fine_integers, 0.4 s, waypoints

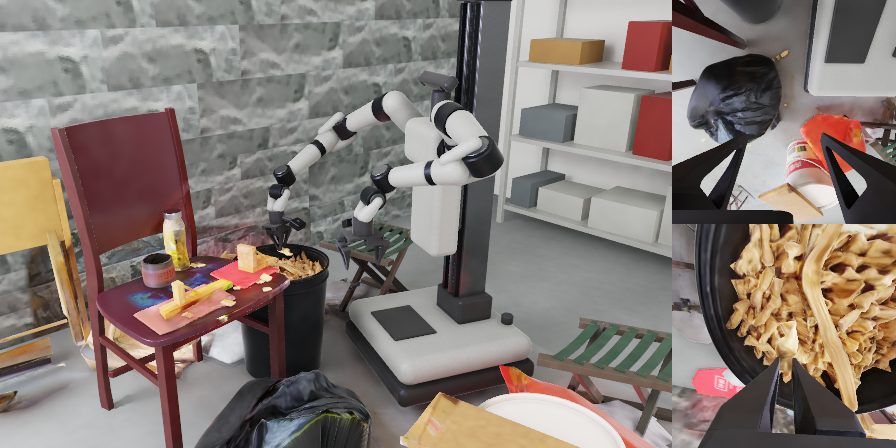R 418 -279 -26, -7 10 -99, 82 58 0, 14. L 307 182 87, 0 0 -100, -100 -1 0, 89. Camera 913 1639 779, -32 -88 -34, -94 34 0
41849,-27941,-2560,-13906,-26911,-890,1376,30663,18208,8717,22317,-22100,13,8939

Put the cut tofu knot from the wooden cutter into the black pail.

41361,-28317,-6902,-13984,-27076,-732,917,30663,18208,8717,22317,-22100,13,8939
